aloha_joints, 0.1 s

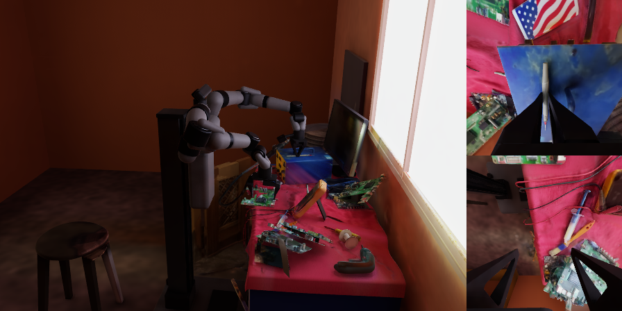R joints -74 77 -80 -144 5 56 -62, 330 -181 125, -3 0 -100, 100 -1 -3, 89. L joints -66 62 -57 -85 -20 -61 -73, 473 283 149, 0 -1 -100, -28 96 -1, 10. Torso joints 569. Base. Camera 420 -1749 876, -13 93 -34, 99 14 0
[-1.158, 1.091, -0.987, -1.491, -0.357, -1.069, -1.280, 0.11, -1.286, 1.351, -1.398, -2.511, 0.091, 0.974, -1.091, 0.99, 0.569, 0.000, 0.000, 0.000]

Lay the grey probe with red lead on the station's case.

[-1.162, 1.088, -0.986, -1.490, -0.358, -1.070, -1.285, 0.06, -1.286, 1.351, -1.398, -2.511, 0.091, 0.974, -1.091, 0.99, 0.569, 0.000, 0.000, -0.001]
